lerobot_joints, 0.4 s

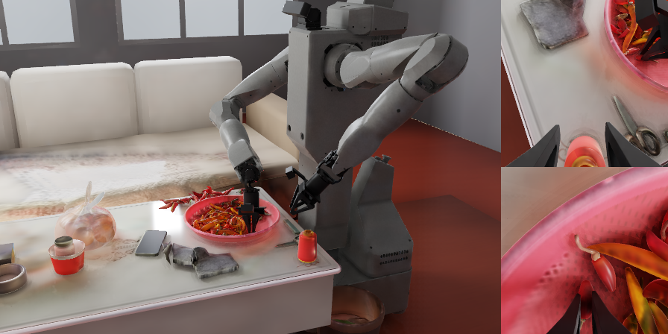R joints -54 -18 100 96 -87 -45 -33, 385 181 22, 12 36 -93, 87 -48 -7, 9. L joints 6 109 -62 -135 77 -3 -15, 309 368 183, 57 -28 -77, -42 -91 1, 38. Camera 969 1758 886, -32 -88 -34, -94 34 0
{"right_j1.pos": -54.1, "right_j2.pos": -18.3, "right_j3.pos": 100.3, "right_j4.pos": 95.6, "right_j5.pos": -87.4, "right_j6.pos": -44.9, "right_j7.pos": -32.6, "right_grip.pos": 10, "left_j1.pos": 5.9, "left_j2.pos": 108.5, "left_j3.pos": -61.9, "left_j4.pos": -135.3, "left_j5.pos": 76.7, "left_j6.pos": -2.7, "left_j7.pos": -14.8, "left_grip.pos": 42}

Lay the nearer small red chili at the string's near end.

{"right_j1.pos": -54.7, "right_j2.pos": -20.1, "right_j3.pos": 98.4, "right_j4.pos": 100.0, "right_j5.pos": -90.6, "right_j6.pos": -46.5, "right_j7.pos": -36.0, "right_grip.pos": 8, "left_j1.pos": 5.9, "left_j2.pos": 108.5, "left_j3.pos": -61.9, "left_j4.pos": -135.3, "left_j5.pos": 76.7, "left_j6.pos": -2.7, "left_j7.pos": -14.8, "left_grip.pos": 42}
